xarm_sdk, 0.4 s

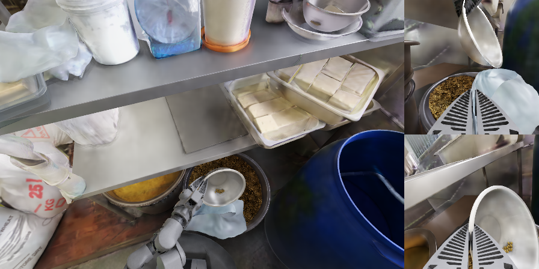R 542 -96 -125, 84 -39 -37, -51 -80 -31, 5. L 429 -29 -314, 70 -67 -22, -69 -72 -1, 6. Camera 196 -115 762, 56 4 -82, 4 -100 -2
right.set_servo_cartesian([541.7, -95.6, -124.9, -140.1, -61.0, -68.6])
right.set_gripper_position(32)
left.set_servo_cartesian([429.0, -28.8, -314.0, -177.5, -77.0, -46.3])
left.set_gripper_position(40)

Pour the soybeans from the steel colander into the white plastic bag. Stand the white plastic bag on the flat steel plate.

right.set_servo_cartesian([542.3, -93.6, -123.1, -139.3, -61.0, -69.2])
right.set_gripper_position(0)
left.set_servo_cartesian([427.4, -31.0, -315.8, -177.7, -76.7, -46.4])
left.set_gripper_position(0)
